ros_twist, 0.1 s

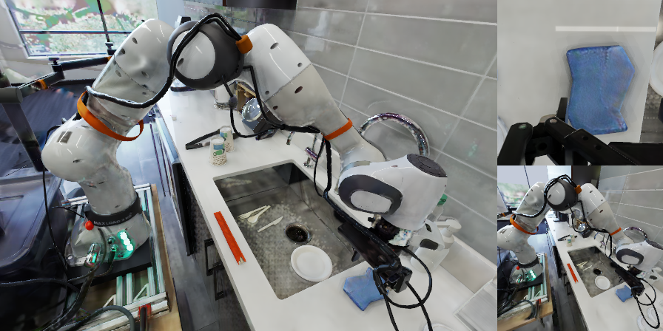R 574 -383 235, 0 -2 -100, -3 100 -2, 89. Camera 127 -585 811, 34 75 -57, 92 -38 5

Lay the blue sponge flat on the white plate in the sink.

twist: {linear: {x: 0.000, y: 0.000, z: 0.000}, angular: {x: 0.02, y: 0.00, z: -0.01}}
gripper: {position: 0.089}
